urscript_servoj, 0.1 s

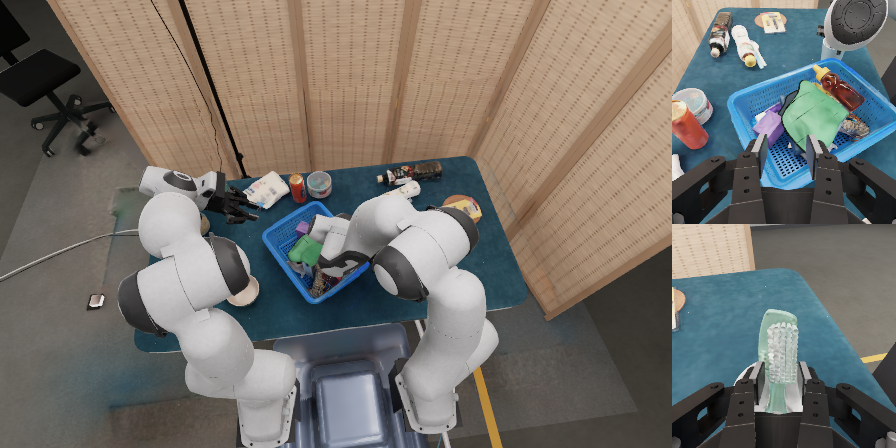R joints 31 16 1 -135 -38 101 114, 361 -197 125, -18 -82 -55, -98 22 0, 30. L joints -8 4 30 -123 -50 100 86, 503 259 281, 3 -76 -64, -100 -5 0, 35. Camera -166 21 1248, 53 -2 -85, -8 -100 -2
servoj([0.5357, 0.2818, 0.0097, -2.3479, -0.6655, 1.7647, 1.9885]) # right
rq_move(164) # right
servoj([-0.1402, 0.0761, 0.5171, -2.1534, -0.8640, 1.7435, 1.4957]) # left
rq_move(149) # left

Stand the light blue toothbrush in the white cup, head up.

servoj([0.5381, 0.2819, 0.0120, -2.3417, -0.6613, 1.7580, 1.9869]) # right
rq_move(165) # right
servoj([-0.1410, 0.0769, 0.5165, -2.1534, -0.8643, 1.7482, 1.4956]) # left
